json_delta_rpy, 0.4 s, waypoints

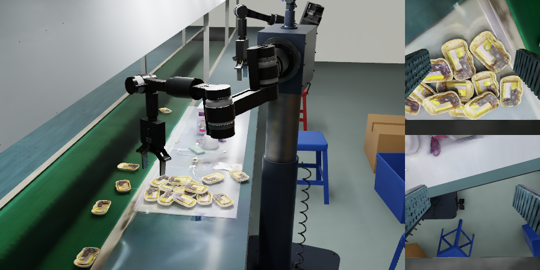R 360 -437 312, -4 2 -100, -3 -100 -2, 84. L 447 434 133, 1 2 -100, 94 -33 0, 84. Base. Camera -288 1820 851, 34 -88 -34, -93 -36 0

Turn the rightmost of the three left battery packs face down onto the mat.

{"right": {"position": {"x": -0.1, "y": 0.0, "z": 0.0}, "rotation": {"roll": 0.0, "pitch": 0.0, "yaw": 0.1}}, "left": {"rotation": {"roll": 0.0, "pitch": 0.0, "yaw": -0.1}}, "base": {"forward": 5.9, "left": -5.6, "turn_left": -1.1}}
